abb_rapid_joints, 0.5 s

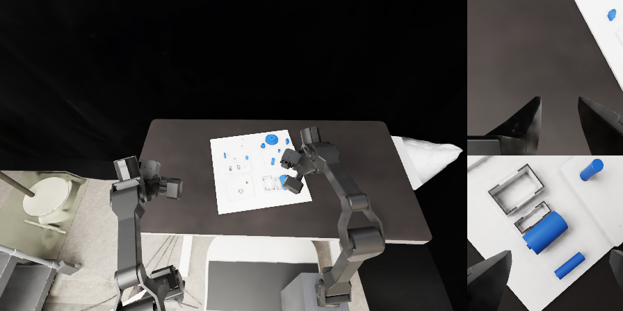R joints 8 101 83 -51 -10 -54, 395 -166 135, 31 21 -93, 86 -47 18, 71. L joints 19 67 59 -44 18 21, 309 301 209, 66 -10 -75, -14 -99 0, 27. Camera -95 24 945, 57 4 -82, 3 -100 -3
T_ROB_R: MoveAbsJ [8.1,101.4,82.6,-51.5,-9.6,-53.7], vmax, fine, tool0;
T_ROB_R: g_MoveTo 71.5;
T_ROB_L: MoveAbsJ [19.2,66.6,59.1,-44.3,17.7,20.8], vmax, fine, tool0;
T_ROB_L: g_MoveTo 26.7;

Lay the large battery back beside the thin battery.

T_ROB_R: MoveAbsJ [1.0,74.8,56.6,-34.8,-14.3,-24.4], vmax, fine, tool0;
T_ROB_R: g_MoveTo 71.6;
T_ROB_L: g_MoveTo 26.5;
